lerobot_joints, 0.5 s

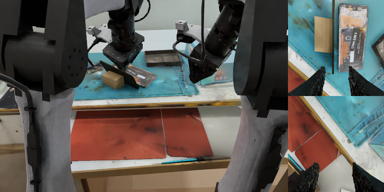R joints -9 97 88 -71 -17 -60, 348 -152 164, 20 27 -94, 79 -62 -1, 49. L joints -17 113 100 -58 -8 -71, 442 40 138, 36 4 -93, 76 -59 26, 36. Camera -149 -11 522, 76 0 -65, -2 -100 -2
{"right_j1.pos": -8.9, "right_j2.pos": 97.5, "right_j3.pos": 87.6, "right_j4.pos": -70.7, "right_j5.pos": -17.2, "right_j6.pos": -59.7, "right_grip.pos": 52, "left_j1.pos": -17.1, "left_j2.pos": 112.9, "left_j3.pos": 100.3, "left_j4.pos": -57.8, "left_j5.pos": -8.4, "left_j6.pos": -70.6, "left_grip.pos": 38}

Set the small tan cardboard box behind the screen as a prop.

{"right_j1.pos": -8.9, "right_j2.pos": 97.5, "right_j3.pos": 87.6, "right_j4.pos": -70.7, "right_j5.pos": -17.2, "right_j6.pos": -59.7, "right_grip.pos": 53, "left_j1.pos": -17.8, "left_j2.pos": 111.9, "left_j3.pos": 103.2, "left_j4.pos": -63.4, "left_j5.pos": -8.5, "left_j6.pos": -71.3, "left_grip.pos": 39}
